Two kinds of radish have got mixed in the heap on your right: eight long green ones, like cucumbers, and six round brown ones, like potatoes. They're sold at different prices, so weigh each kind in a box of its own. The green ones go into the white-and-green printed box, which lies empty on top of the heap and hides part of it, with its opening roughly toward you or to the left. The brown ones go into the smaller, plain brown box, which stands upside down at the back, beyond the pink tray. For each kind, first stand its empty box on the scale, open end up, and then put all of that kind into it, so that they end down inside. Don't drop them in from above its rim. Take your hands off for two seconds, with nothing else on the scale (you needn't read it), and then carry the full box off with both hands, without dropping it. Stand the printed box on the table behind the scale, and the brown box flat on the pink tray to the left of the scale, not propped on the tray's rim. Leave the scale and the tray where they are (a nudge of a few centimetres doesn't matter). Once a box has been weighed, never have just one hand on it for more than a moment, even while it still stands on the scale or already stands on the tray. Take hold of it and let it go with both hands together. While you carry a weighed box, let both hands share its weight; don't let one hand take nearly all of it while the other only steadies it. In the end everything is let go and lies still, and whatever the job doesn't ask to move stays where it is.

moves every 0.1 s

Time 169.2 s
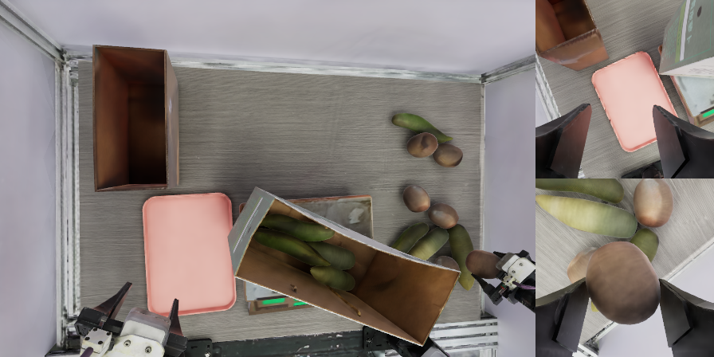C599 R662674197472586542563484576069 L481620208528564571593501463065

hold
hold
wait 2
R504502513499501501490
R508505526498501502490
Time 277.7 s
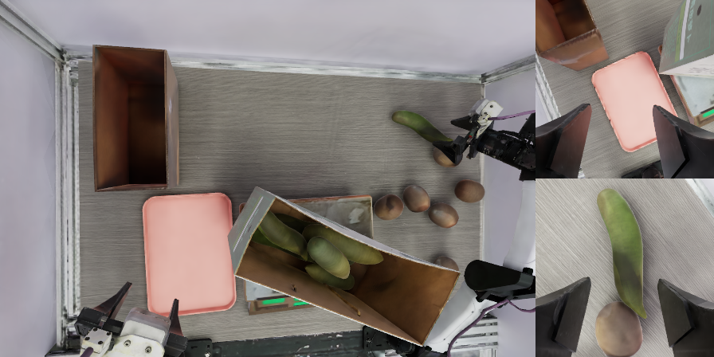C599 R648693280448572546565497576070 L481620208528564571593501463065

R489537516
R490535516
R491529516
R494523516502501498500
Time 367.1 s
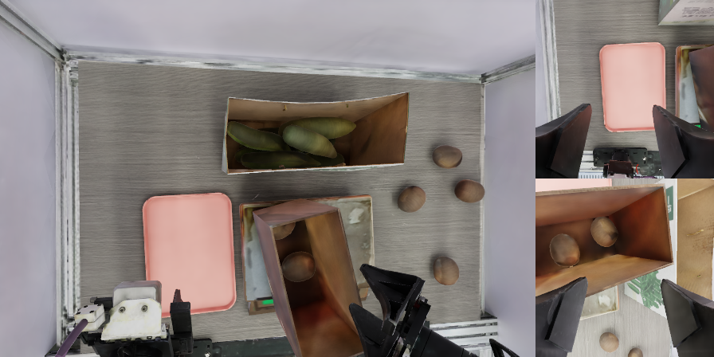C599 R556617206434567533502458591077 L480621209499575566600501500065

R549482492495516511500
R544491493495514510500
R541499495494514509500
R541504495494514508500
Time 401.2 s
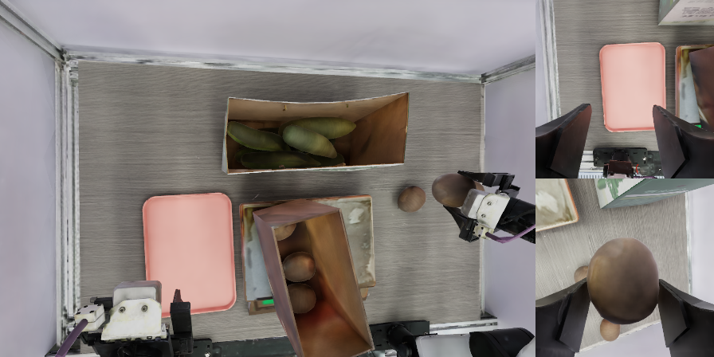C599 R611640243450579534517471594065 L480621209499575566600501500065

R451468472503499502490
R459474476503500501490
R466479481502502501490
R477488489501503500490
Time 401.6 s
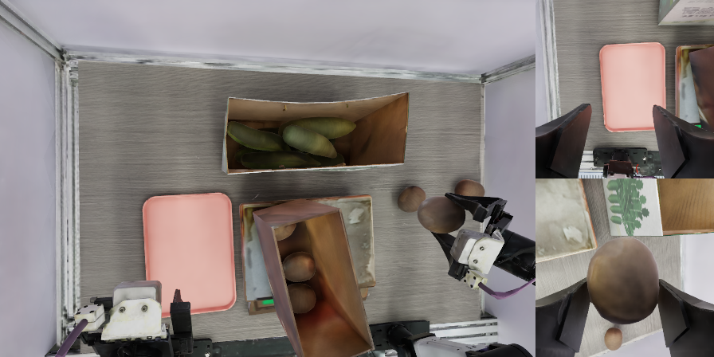C599 R597630233445576535513467593065 L480621209499575566600501500065

R476488491502503500490
R474487490503502500490
R469483487505501501490
R473484491505501501490
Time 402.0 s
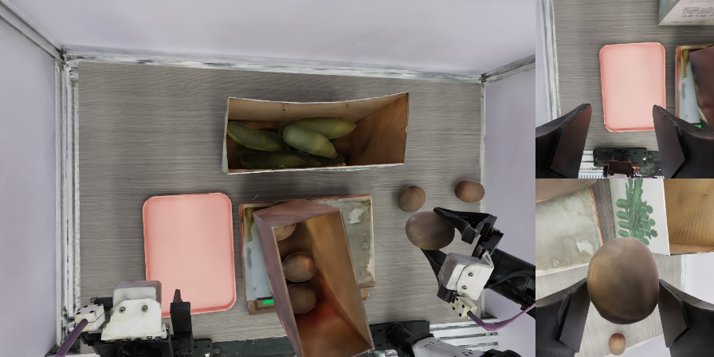C599 R589626227443574534511465593065 L480621209499575566600501500065

R473482492506501502490
R472483493506502502490
R467483492507501502490
R471484495507501502490
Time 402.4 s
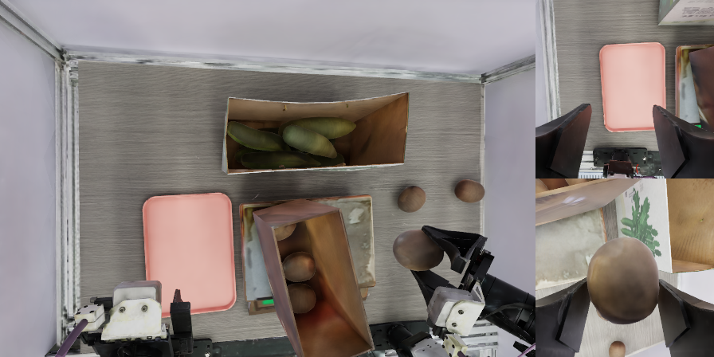C599 R580621220439572534507462592065 L480621209499575566600501500065

R471482494508501503490
R471482495508501503490
R465481493509501504490
R459482491509499504490
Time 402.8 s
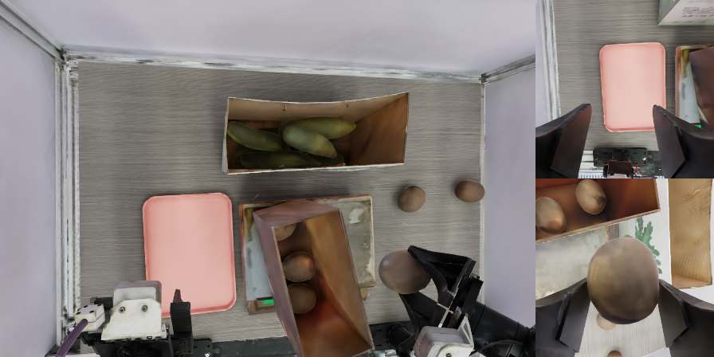C599 R571616213436569534503458591065 L480621209499575566600501500065

R458483491509499504490
R459486492508500504490
R458495493506499502490
R457501494504499500490
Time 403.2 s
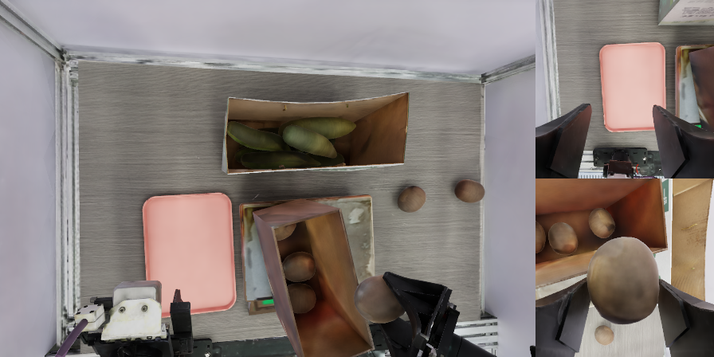C599 R559613204432566531496454589065 L480621209499575566600501500065

R457508493503498498490
R464523499498500494490
R471538506495501489490
R476550513492502486490
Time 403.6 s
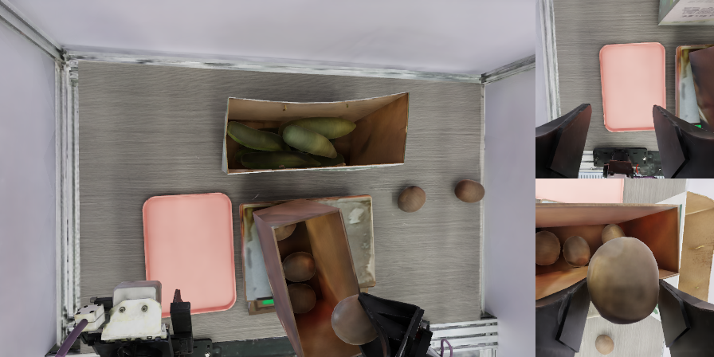C599 R552616198431568526489455589065 L480621209499575566600501500065

R481560514489503482490
R485565512488502480490
R487562510489502481490
R490550509492502484490
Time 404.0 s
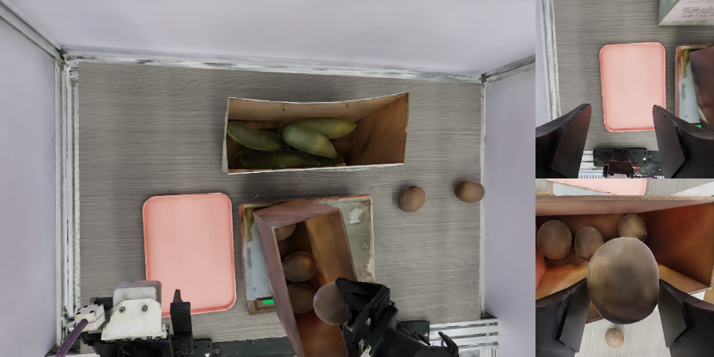C599 R549629199442580517483468593065 L480621209499575566600501500065

R491544509493502486490
R491539509494501487490
R491539509494501487490
R491537508495501487490
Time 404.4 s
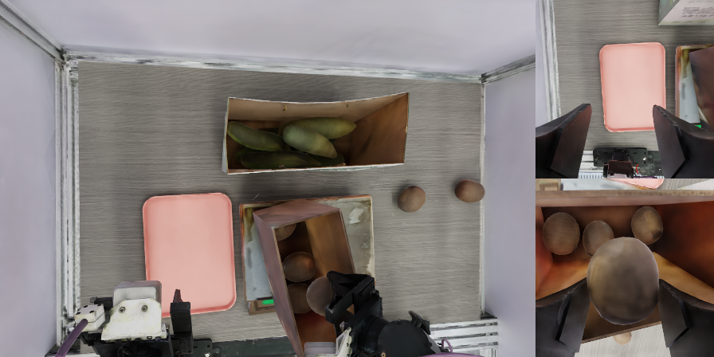C599 R549637199449585511480476595065 L480621209499575566600501500065

R491531508497501489490
R492523507499501492490
R493520507500501493490
R493520507500501493490
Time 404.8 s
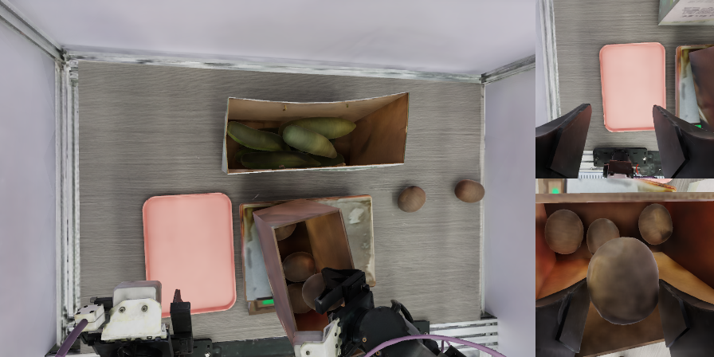C599 R548640199452588508479480596065 L480621209499575566600501500065

R492523508499501492490
R492526508498501491490
R492526508498501492490
R493522508499501493514
R494517507501501494513
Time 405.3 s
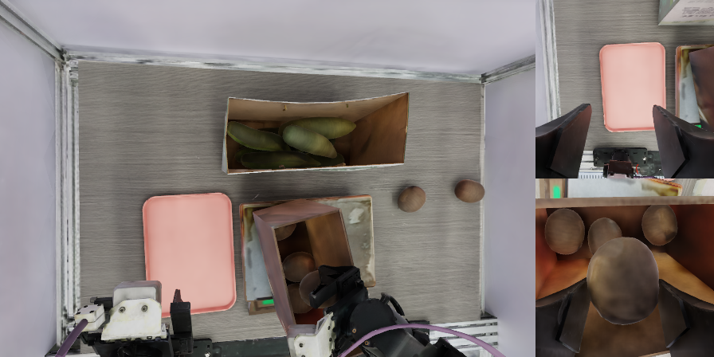C599 R548643200455589506478482596071 L480621209499575566600501500065

R494516506501501494512
R494516506501501494500
R494516506501501494500
R494516506500501495500
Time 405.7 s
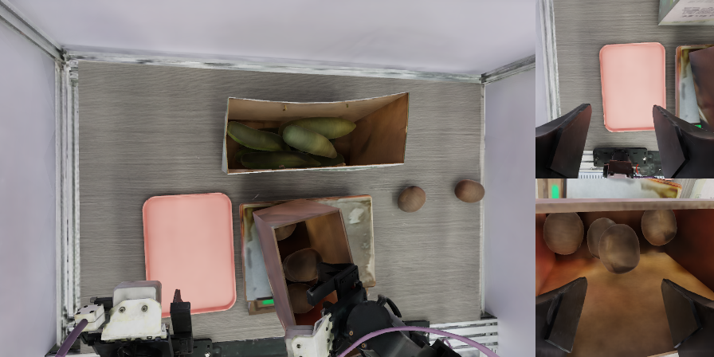C599 R547644200456589507478481596077 L480621209499575566600501500065

R496515507500501496500
R498511505499501497500
R500506502
R501503500
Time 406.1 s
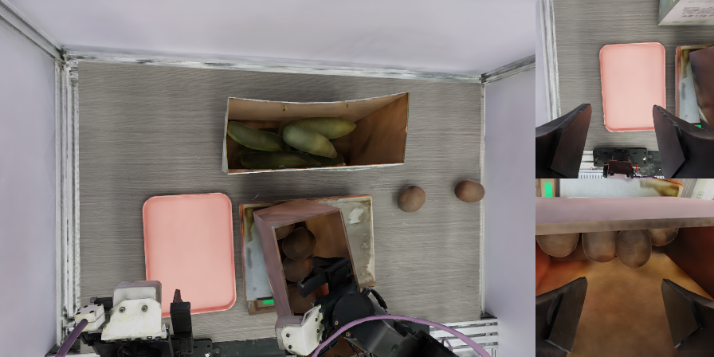C599 R546647202459591507477482596077 L480621209499575566600501500065

hold
R501499499
R502499499
R501499499
R501499499
R501499499
R501499499
R501499498
R501499499
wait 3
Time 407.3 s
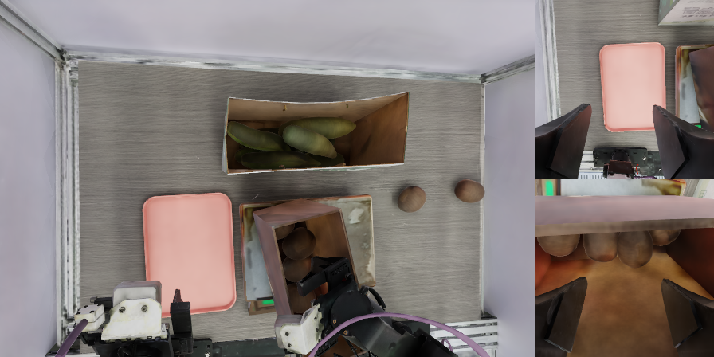C599 R546647201459591507477483596077 L480621209499575566600501500065

R500498499
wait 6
R500486501504501504500
R499473502507501509500
R500452503512502515500
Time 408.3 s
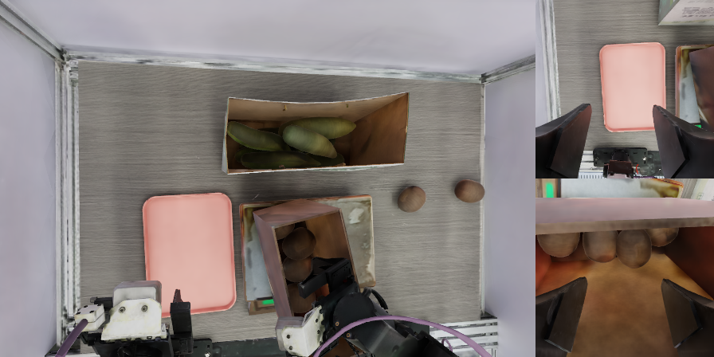C599 R546646201458590508478481596077 L480621209499575566600501500065

R501433503516503521500
R502419501519503526500
R504415500520503528500
R520426504517504524500
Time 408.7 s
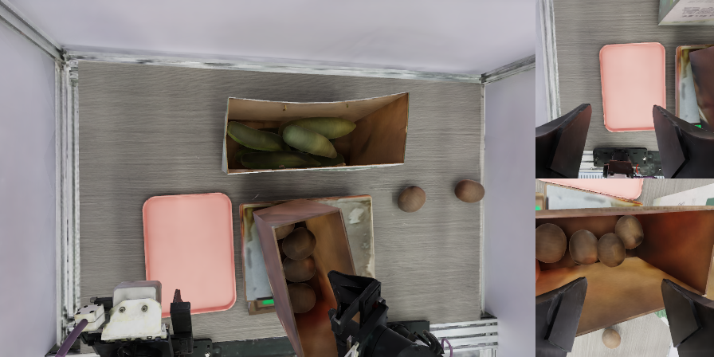C599 R547626200440577521484462591077 L480621209499575566600501500065

R534437511514505520500
R543459518509506513500
R544478519505506506500
R539492516502503502500
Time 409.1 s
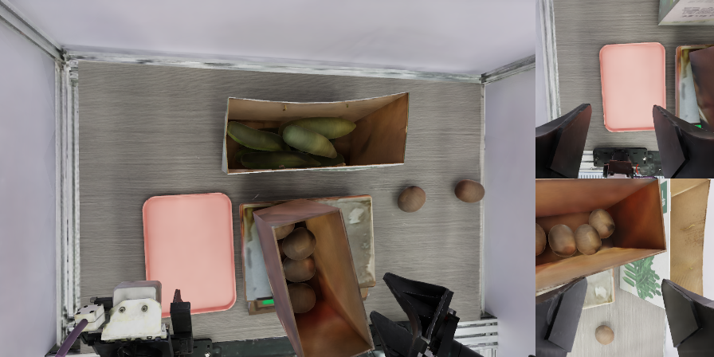C599 R561612205432565534499453589077 L480621209499575566600501500065

R536506516499502498500
R538514515497502495500
R539517514497502494500
R539518512497502494500
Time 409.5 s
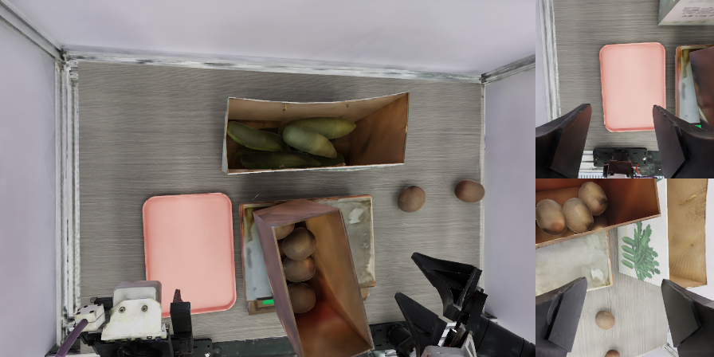C599 R573615212437569535503457590077 L480621209499575566600501500065

R540520511497502494500
R540520511497502494500
R539521512498502495500
R538523512498502495500
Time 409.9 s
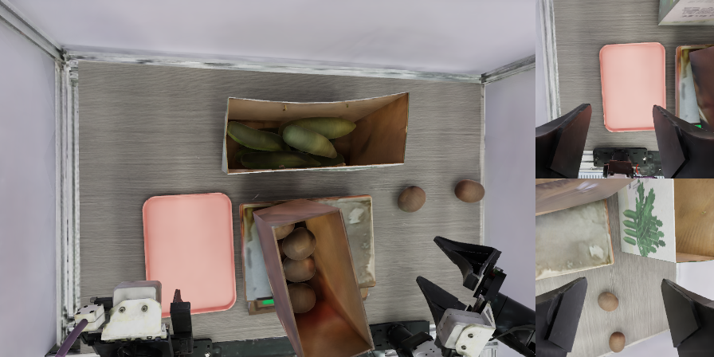C599 R587622216443574535507461592077 L480621209499575566600501500065

R537525512497502495500
R524514509500500497500
R523514511501500497500
R525518511500500496500
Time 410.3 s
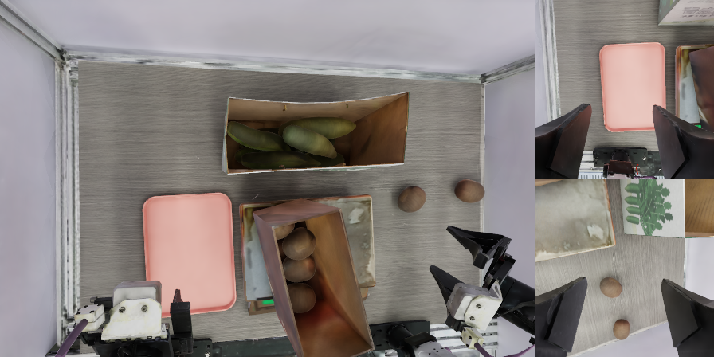C599 R596627219447578535509464593077 L480621209499575566600501500065

R533524513498501496500
R527517512500501497500
R526517511500501497505
R525520511500500496505
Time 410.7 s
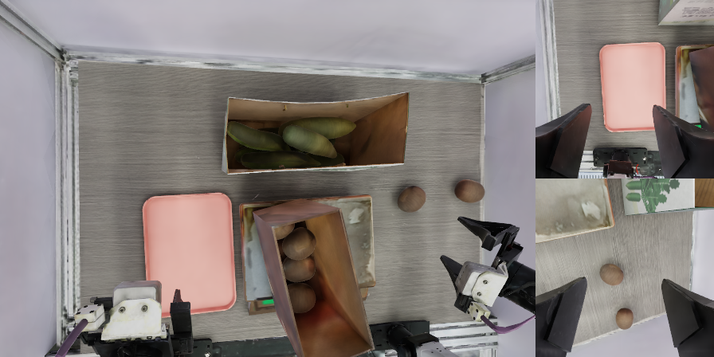C599 R606633222452581534512467594080 L480621209499575566600501500065

R532525512498501496505
R526519510499501497500
R527519511499501497500
R527523511499501496500
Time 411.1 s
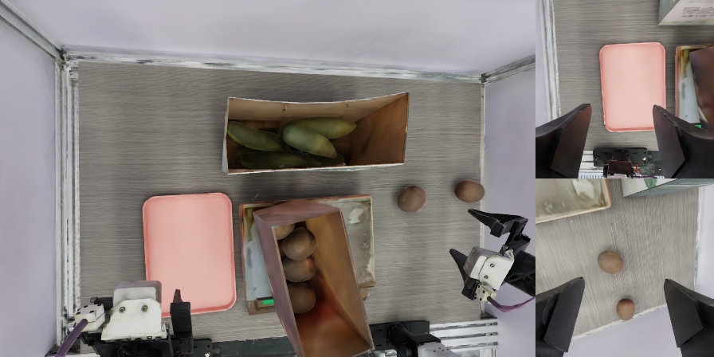C599 R615637224456583535514468594083 L480621209499575566600501500065

R533531513497502496500
R527527511497501496500
R528526512498501496500
R529528513497501496500
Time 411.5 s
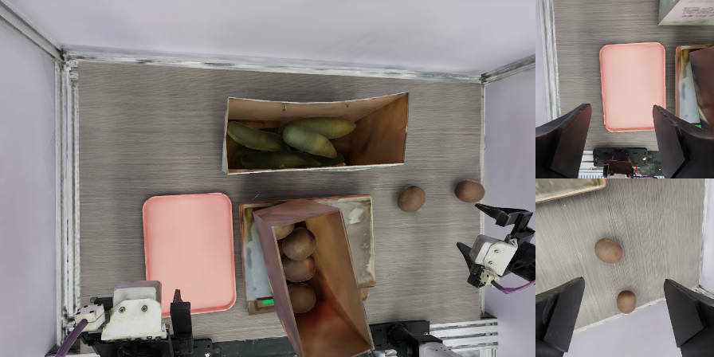C599 R623643226459584535517469594083 L480621209499575566600501500065

R537535513495502495500
R531531511495502496500
R531532511496502495505
R532532510496502495505
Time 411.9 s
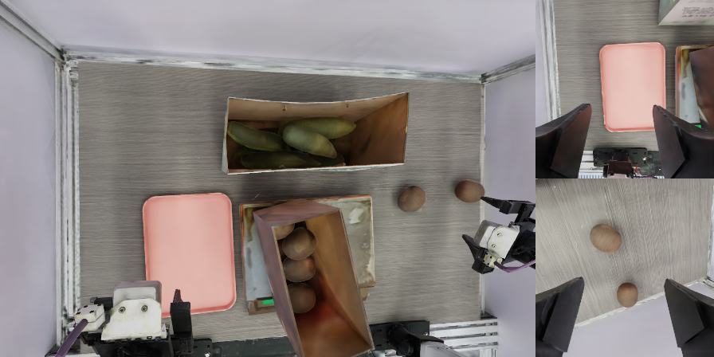C599 R631649229462586534519472594085 L480621209499575566600501500065

R539536510495503494500
R533531508495502495500
R533534508495502495500
R533534506495502495500
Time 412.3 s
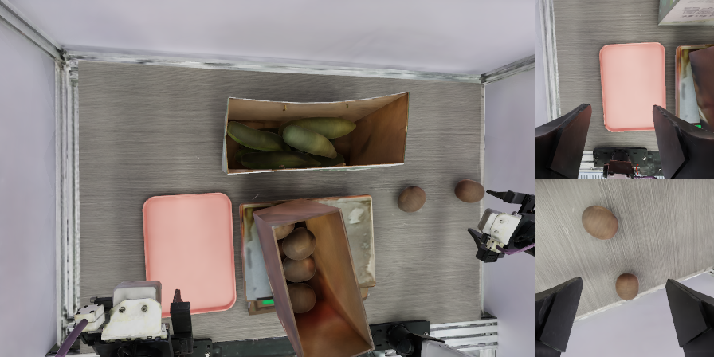C599 R641655232466588533522473594087 L480621209499575566600501500065

R538537506495503494500
R545541507494504494500
R545543507494503494500
R543542507494503494500
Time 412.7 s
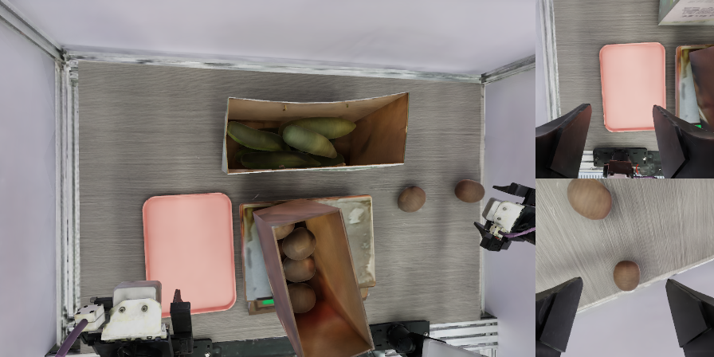C599 R652663234471590532526475593087 L480621209499575566600501500065

R543542505494503494500
R543541503494503494500
R543542502494503494500
R542542501493503494500
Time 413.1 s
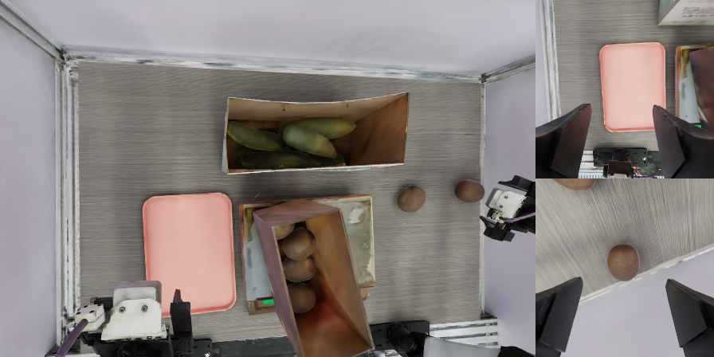C599 R664672236476592531530477592087 L480621209499575566600501500065

R537540500493502495500
R532536499494502496500
R527531498495501496500
R522524497496501496500
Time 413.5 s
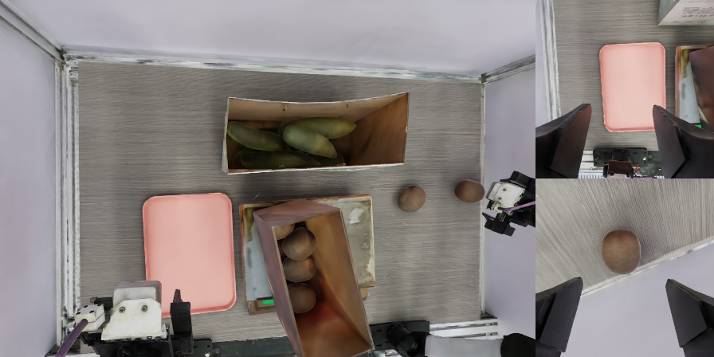C599 R673680237479594529532479592087 L480621209499575566600501500065

R518522496496501497500
R514522495495501498500
R513523494495500499500
R512522494494500499500
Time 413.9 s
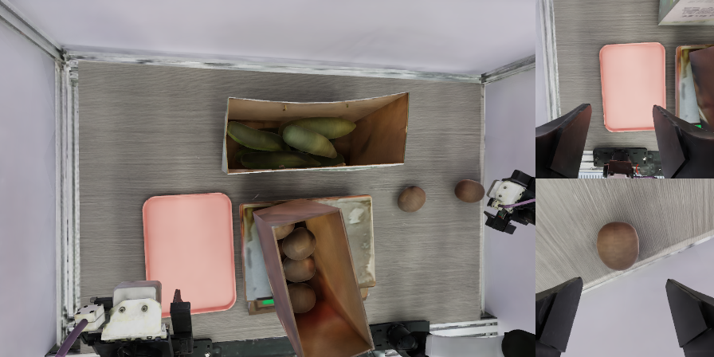C599 R676682238481594528533479592087 L480621209499575566600501500065

R512521493495500499500
R511520493495501499500
R511518494495501499500
R509517494495500499500
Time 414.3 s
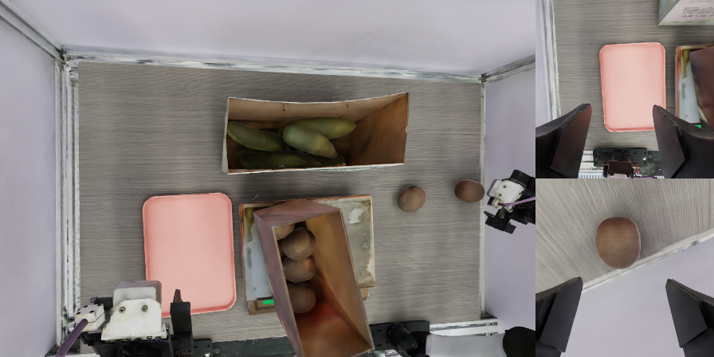C599 R678685237481594527534480592087 L480621209499575566600501500065

R507516494495500500500
R505513495496500499500
R505509495497500499500
R505508495497500499500
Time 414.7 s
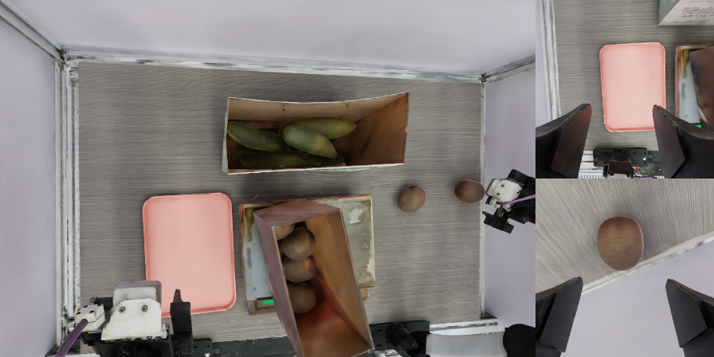C599 R679686237481595526535482592087 L480621209499575566600501500065

R504508495497499499500
R504508495
R502508496
R501506497
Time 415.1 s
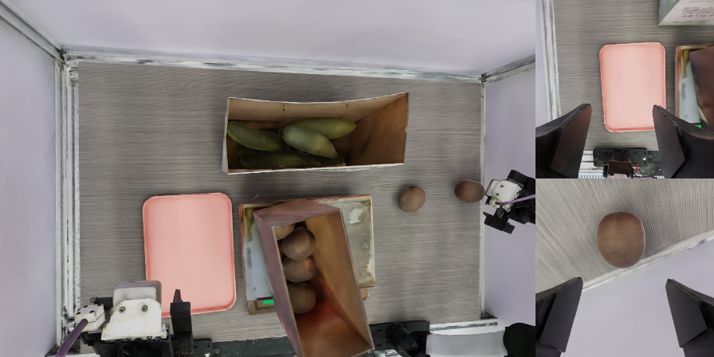C599 R680687237482595525534482592087 L480621209499575566600501500065

R499504497
R498503498
R498502498
R498502498
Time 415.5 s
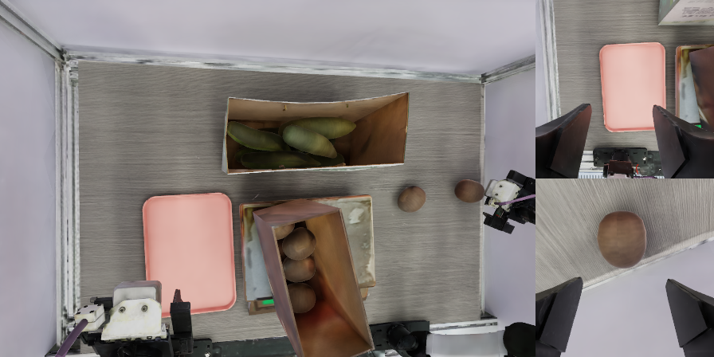C599 R680688236482595524534483593087 L480621209499575566600501500065

R498502498
R498501499
R499500499
hold
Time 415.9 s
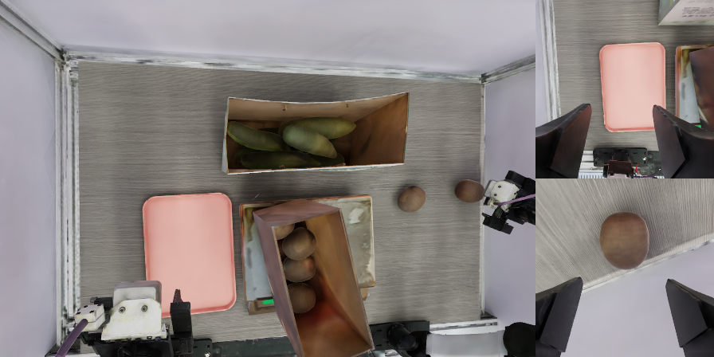C599 R680688236482595523534484593087 L480621209499575566600501500065

hold
R500511503
R500523506
R500532507
R501535510
R502530513
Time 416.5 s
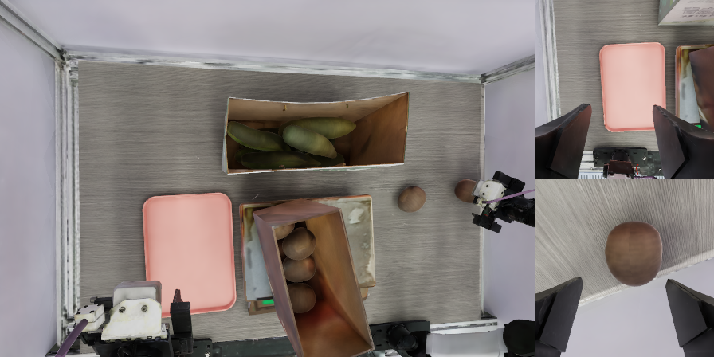C599 R680698235480596521534487593087 L480621209499575566600501500065

R503525514503501498500
R503519514504501498500
R503518512503501498500
R502515510503501499500
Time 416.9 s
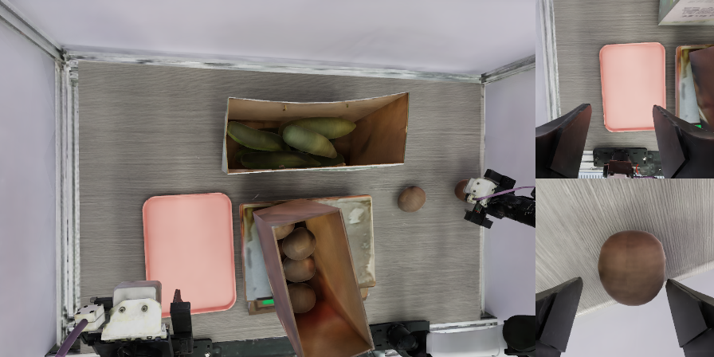C599 R681704237481596522534485593087 L480621209499575566600501500065

R501513510
R500511508
R499508507
R499505506501501499495
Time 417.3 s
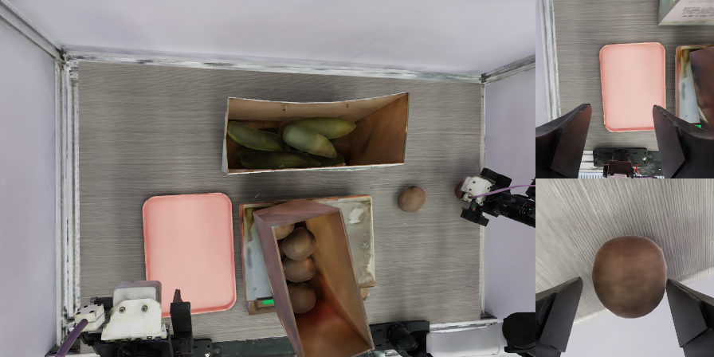C599 R681707238482596523534484593087 L480621209499575566600501500065

R498503506501501500495
R498502505
R498502505
R498501505
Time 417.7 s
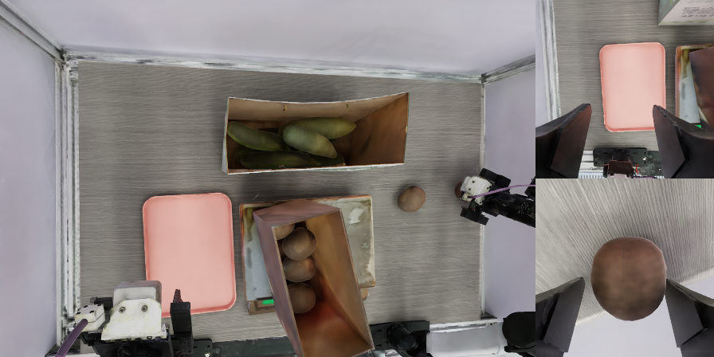C599 R681708238482596523534484593083 L480621209499575566600501500065

R498501504
R498500504501500500493
R498499503501500500493
R498499502500500500495
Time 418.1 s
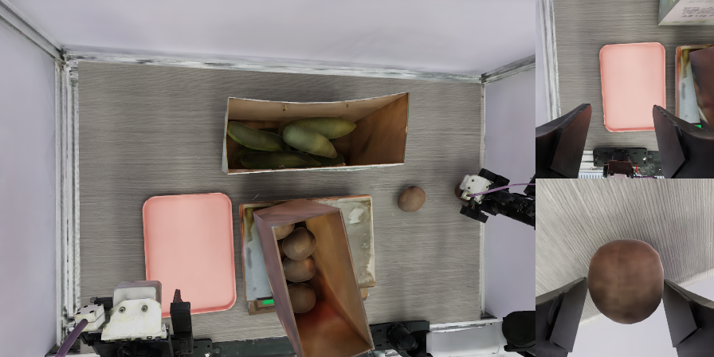C599 R681708239482595524535483592076 L480621209499575566600501500065

R498499501
hold
hold
R501499500500500500460
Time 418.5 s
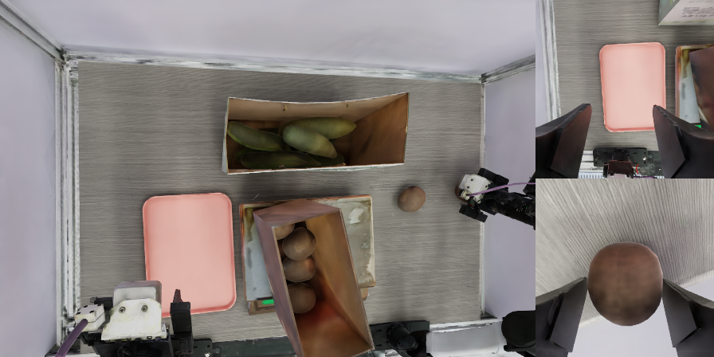C599 R681708239482595524535483592071 L480621209499575566600501500065

R501499500500500500460
R500499499500500500460
R500499499500500500460
R500499499500500500460
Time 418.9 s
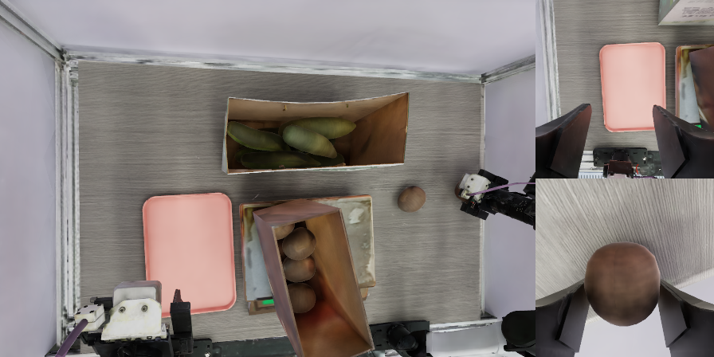C599 R681708240482595525535482592065 L480621209499575566600501500065

R500492498
R500484498
R500468497
R501452496
R503439498
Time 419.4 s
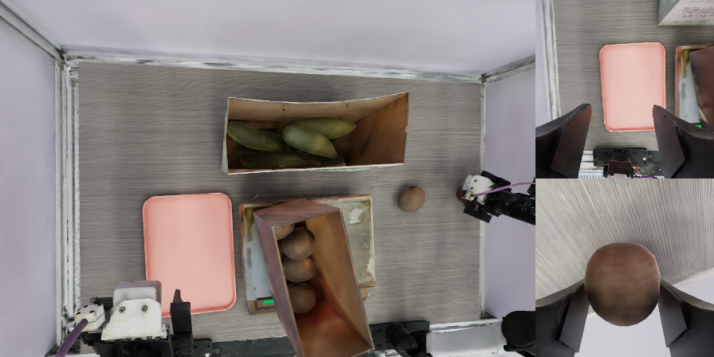C599 R680704238480596521535487593065 L480621209499575566600501500065

R503432498503500498490
R502438496503500498490
R501445494503500498490
R500459493503500498490
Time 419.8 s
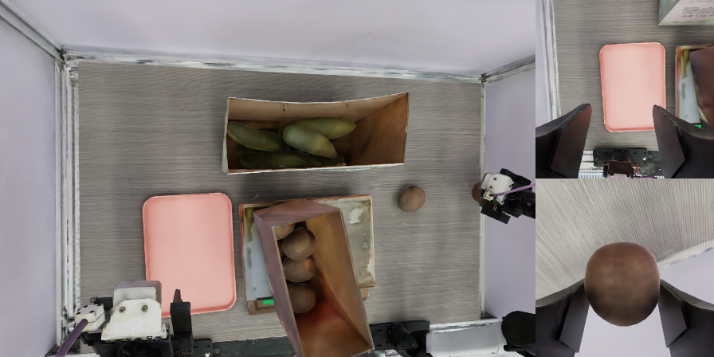C599 R681692239480596521535486593065 L480621209499575566600501500065

R501469494503500498490
R502473497504500497490
R504473500506500497490
R505473503507500496490
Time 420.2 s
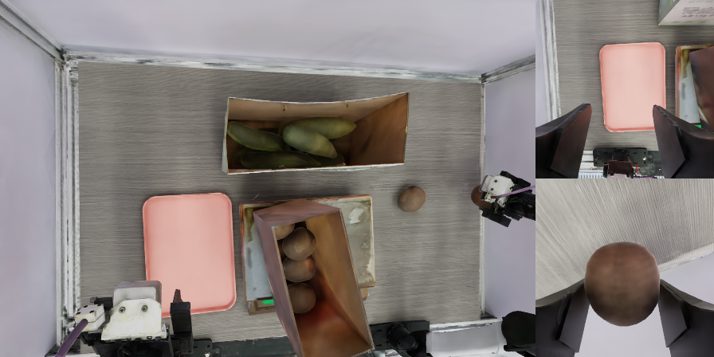C599 R679692237479596519535490593065 L480621209499575566600501500065

R506473504507500496490
R505474504507500496490
R504479503505500497490
R502489501503499498490
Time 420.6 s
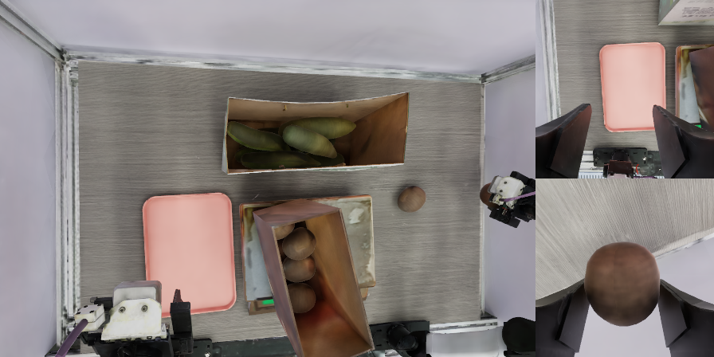C599 R680684238482595524535483592065 L480621209499575566600501500065

hold
R500507499
R500508500
R501508499
R500508499
